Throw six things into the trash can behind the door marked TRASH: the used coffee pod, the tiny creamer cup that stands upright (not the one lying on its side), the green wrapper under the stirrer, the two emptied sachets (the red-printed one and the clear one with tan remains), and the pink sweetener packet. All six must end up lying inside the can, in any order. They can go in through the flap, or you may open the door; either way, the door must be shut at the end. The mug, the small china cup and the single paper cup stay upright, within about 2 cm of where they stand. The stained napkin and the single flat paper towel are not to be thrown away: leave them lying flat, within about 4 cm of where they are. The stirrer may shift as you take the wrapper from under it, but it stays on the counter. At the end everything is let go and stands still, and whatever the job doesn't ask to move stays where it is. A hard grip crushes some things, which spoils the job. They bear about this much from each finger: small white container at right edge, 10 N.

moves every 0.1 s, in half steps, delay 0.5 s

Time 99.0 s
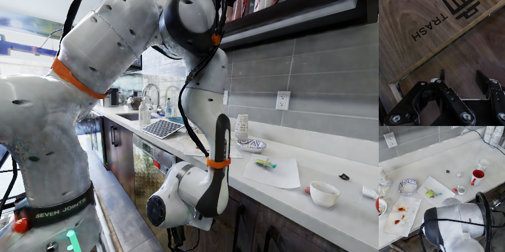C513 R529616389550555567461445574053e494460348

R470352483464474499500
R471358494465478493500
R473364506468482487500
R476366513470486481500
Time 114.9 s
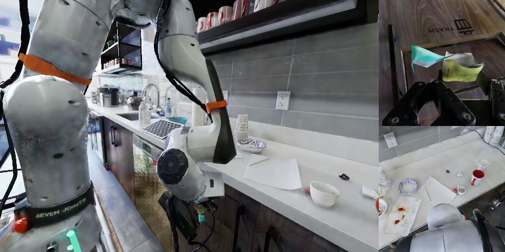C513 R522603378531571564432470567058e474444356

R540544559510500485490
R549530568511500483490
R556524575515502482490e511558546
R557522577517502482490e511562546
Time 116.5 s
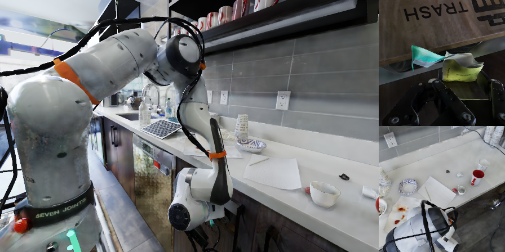C513 R538626409543545578426468560058e489480380

R549486538516508486490
R547482535514508488490
R546480533514508488490
R546476531514508486490e521510479
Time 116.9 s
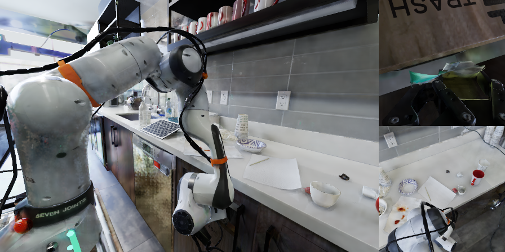C513 R541628414544540580425467558058e490485381

R546474529514508486490e524506475
R543472525512508488521
R540470518510508487521
R536466515510506487520
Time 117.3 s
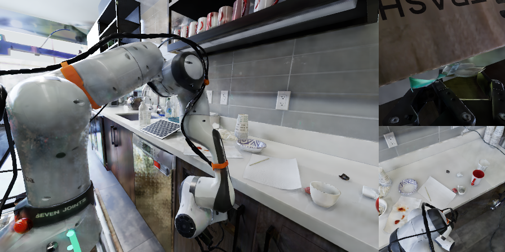C513 R543631417545538581425467557058e491489381

R532464517510506489511
R528462516510506489500
R528462516508506489500
R526466514507506491500
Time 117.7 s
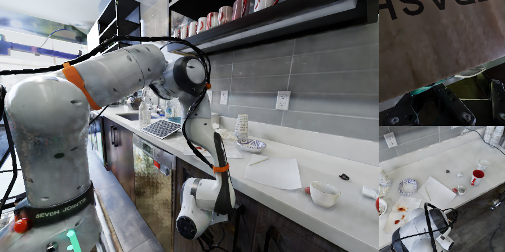C513 R545632419546535582425466557068e493491381

R519470509505504493500
R514476504505504497500
R508480501
R504486499
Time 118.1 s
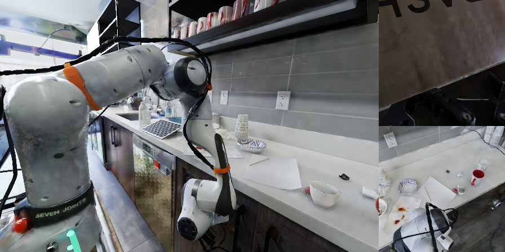C513 R546631420547533582425467557079e493491380

R501490496
R499494494
R497496493
R497498495
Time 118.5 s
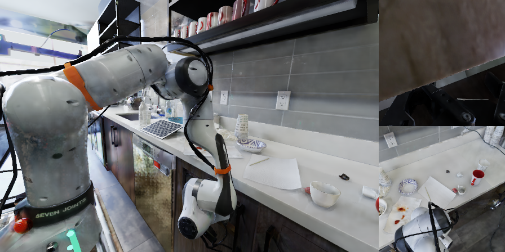C513 R549628422549530582425467557079e494491379

R497498495
hold
hold
hold
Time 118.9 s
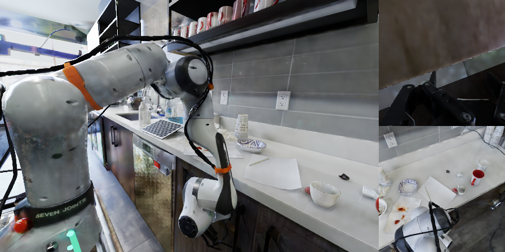C513 R549628421550529582425467557079e494490378

hold
hold
R490496486495498503500
R478492470489498506500
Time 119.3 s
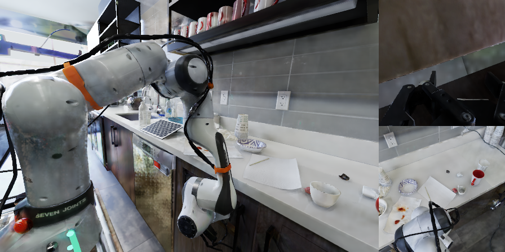C513 R549627421550530581425467558079e494489378

R463486448482498511500
R450482430476498515500
R454484441478496513500
R448480440478494513500
R445480437476494515500
R451486448478494513500
R448486442478494515500
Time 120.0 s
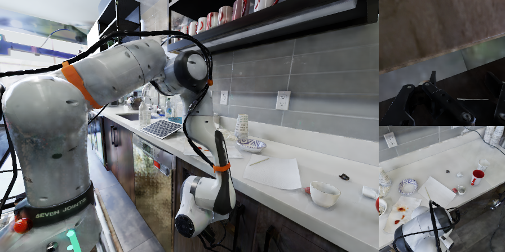C513 R546626415550535579427468560079e493486377

R445486437476492515500e458446510
R452494444478492513500e459460514
R445498437478492515500
R434506429475492517500
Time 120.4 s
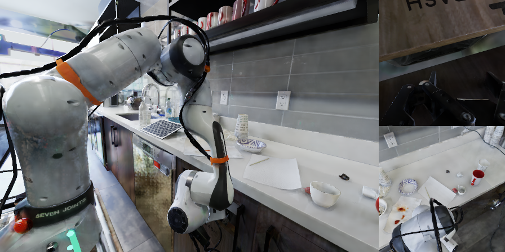C513 R540623406549544575429469564079e491477376

R433514431475492517500
R432496411474496526500
R433474395473500534500e449424476
R450440389473508543500e431392447
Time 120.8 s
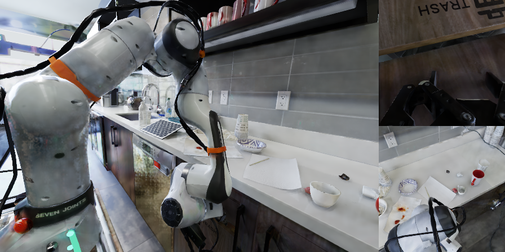C513 R536618398548550572431471566079e487470374

R465410394477514547500
R483388411482518550480
R495376422485522548480
R509374427487526547484
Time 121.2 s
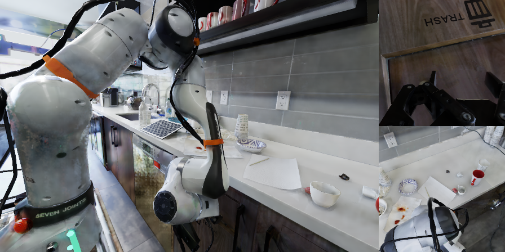C513 R529616388543559568434470568079e482461371

R517376428485530544494
R527384427484534540500
R538390425483538536500
R548396424481540532500
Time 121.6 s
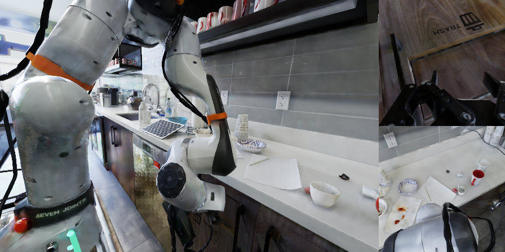C513 R527602376534572561449460576065e472446359

R554402423478544527500
R564410423476546523500
R572414422475550519500
R582422423474552514500
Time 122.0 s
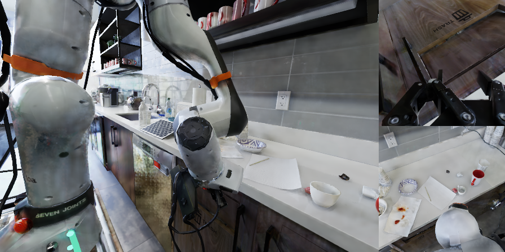C513 R532583367526580554472453584059e459433341

R590428426470556512500
R600440438468556509500
R612450452467558507500
R596470468473542504500
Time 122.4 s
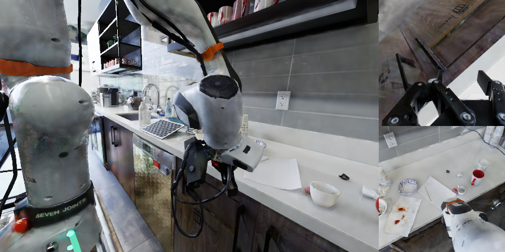C513 R538569359523587544497456590059e448429328

R602484481473540504500
R607500488473540506500
R592512492475530506500
R601520499475532506500
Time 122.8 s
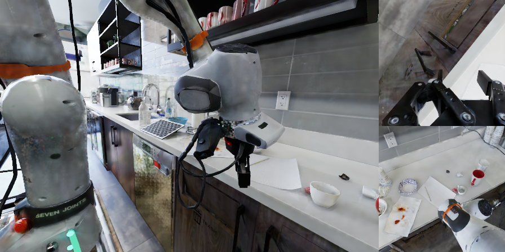C513 R547558351525592529523465591059e442428323

R609524504473534508500
R598524505475528506500
R608528510475530506500
R615532515473532506500
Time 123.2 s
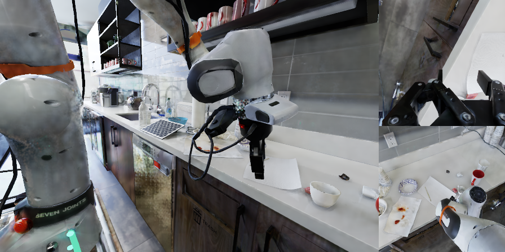C513 R558552349529595515542473587059e444428326

R605532516475526504500
R611536527473528504500
R611538531473528504500
R611538531473526504500
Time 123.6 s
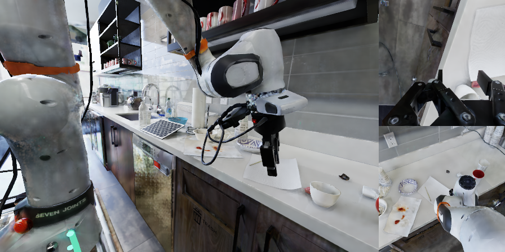C513 R567552349528596503557481580059e452430331

R592536522478516501500
R584536519478512501500
R575536515478512501500
R571532515478510501500
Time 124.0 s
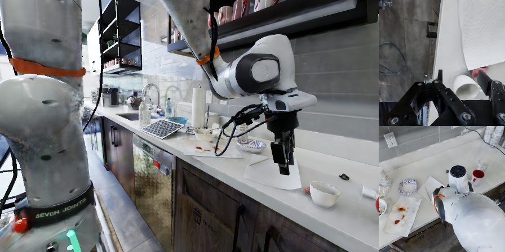C513 R578553351524597492570489571059e461433337

R566530518480508499500
R560530517480506499500
R554530516482504499500
R552530516482504499500
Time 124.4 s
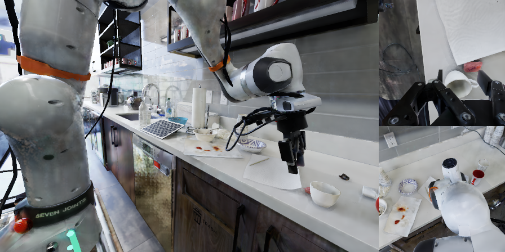C513 R586554353521597485577493563059e469437343

R550530516482502499500
R548530515482502499500e547544537
R544530515484500500500e544542533
R538528514484498500500
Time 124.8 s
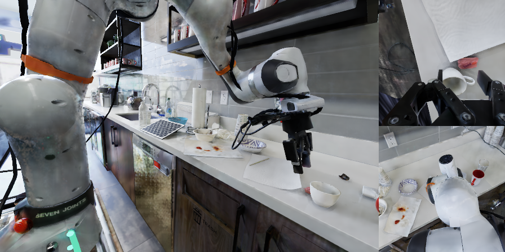C513 R591555355519596480581496558059e473441347

R532528513486498500500
R529528510488496498500
R527528510488496498500
R527528512488494498500
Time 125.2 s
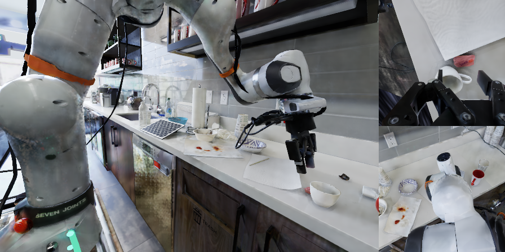C513 R594555355518596477583497555059e476443349

R523528511490496501500
R517526509494496501500
R510520503
R504510499
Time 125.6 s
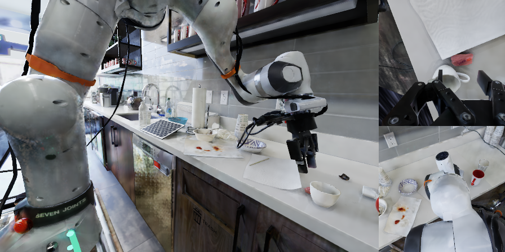C513 R595555356518595475584498555059e477444350

hold
R498494498
R496492497
R494494497
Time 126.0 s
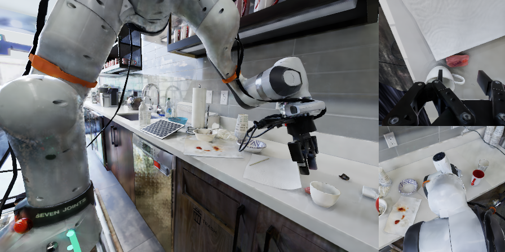C513 R598559357519594472583500556059e480446352

R492496497
R492496497
R492496497
R492496499
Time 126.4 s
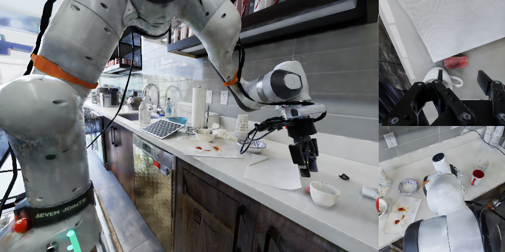C513 R599560358519594471582500557059e481448353

R492498499
R492500499
R492502499
R494504499
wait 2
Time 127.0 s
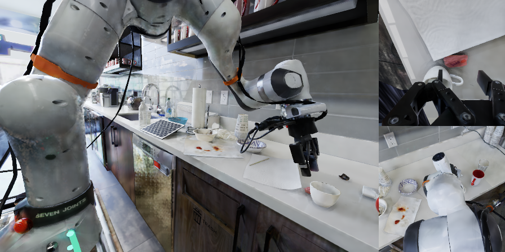C513 R599559357519594471583500556059e481447353

hold
R504500503
R504500503
R504500503
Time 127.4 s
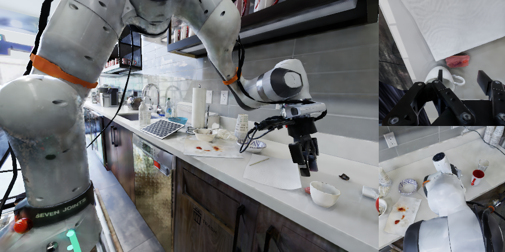C513 R598559357518594471583501556059e480447352

R504500503
R504500503
R504500503
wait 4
R505512497
R509524493
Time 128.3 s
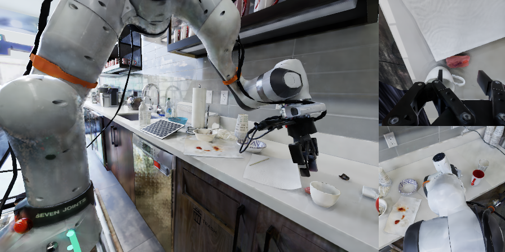C513 R598559357519594472582500557059e480447352

R512542490
R514554488
R514550488
R514550490
R511544492
R511538494
R511534496
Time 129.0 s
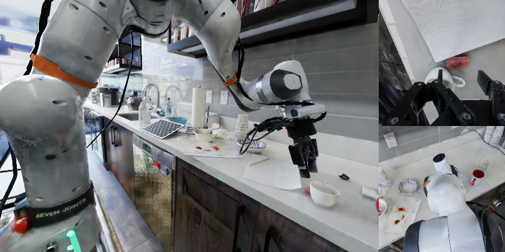C513 R598561356519594472582500557059e481448353

R509532497
R508530499
R508526499
R508528499
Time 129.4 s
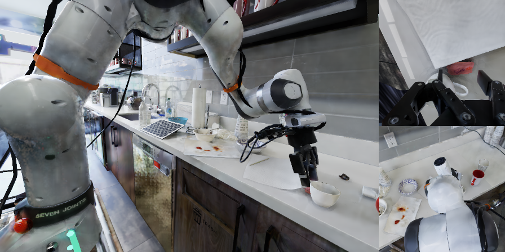C513 R599567355519594471582501558059e483450354

R508530499502506500500
R508526501502506500500
R508522501502506500500
R508516501504506499500
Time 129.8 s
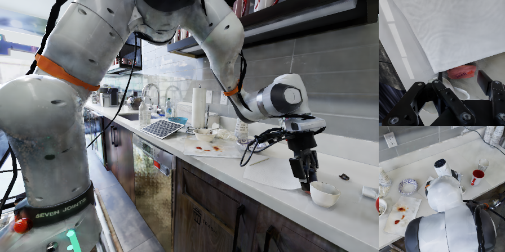C513 R599570355520594471582501558059e484451354

R510514501504506499500
R510512501504506499500
R508512501
R508508501
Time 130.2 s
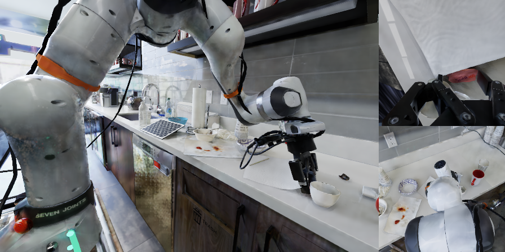C513 R599572355519594470581502558059e485452355

R506506503
R504506503
R501506504
R500506502
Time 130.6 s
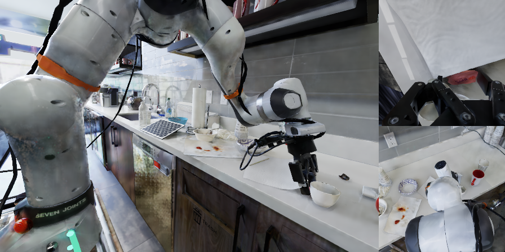C513 R599573354519594472582500557059e485453355

R500506502
R498506502
R498506502
R496506501
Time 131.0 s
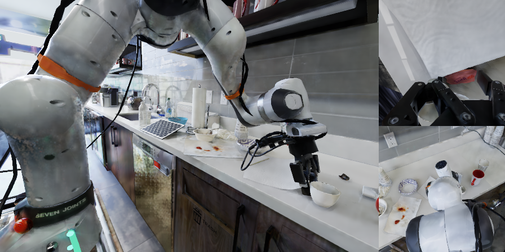C513 R600573355520594472583500556059e486453355

R496506501
R496506501
R496506501
R496502501
R496498501
R496498501498500502460
R496498501498500502460
R496498501498500502460
R494502499500500502460
R494502499500500502460
R494502499500500502460
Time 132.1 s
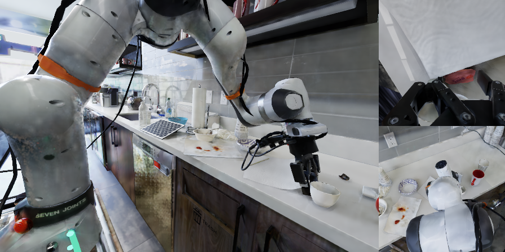C513 R600573355520594472583499556056e486453355

R494502499
R494502499
R494502499
R494502499
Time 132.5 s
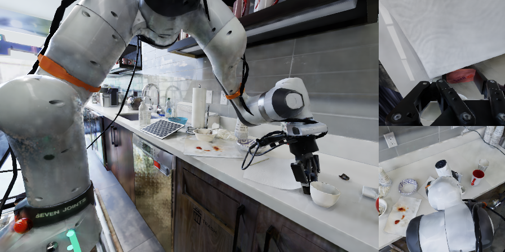C513 R601572355520594472583499556049e486453355

R494494499
R494488499
R494472501
R493458503
R493436507
R492416511
R485396516
R477384519
R476404515
R477430505
R482454495
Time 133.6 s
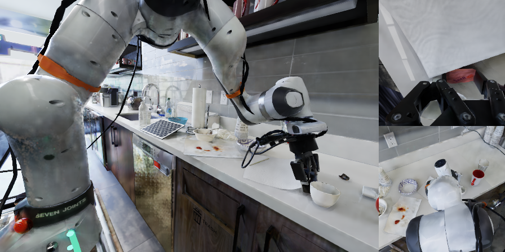C513 R601570356519594472583500556049e485452355

R483470489
R485476490
R485476490
R485476490
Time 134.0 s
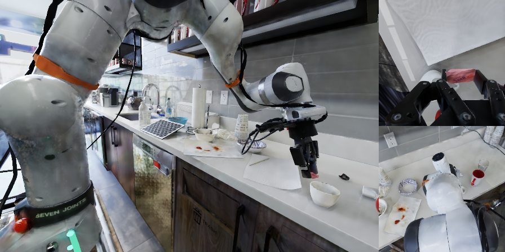C513 R600559360519594473583499556049e482449354

R487478490
R489484492
R492492497
R496500497
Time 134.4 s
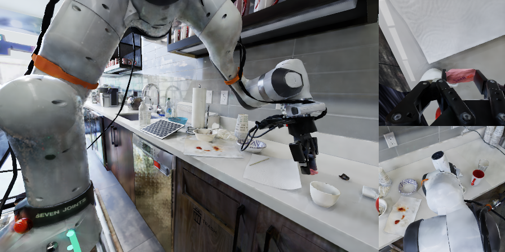C513 R600558360518594473583500555049e481448353

R500504500
R504506501
R506504501
R506502501
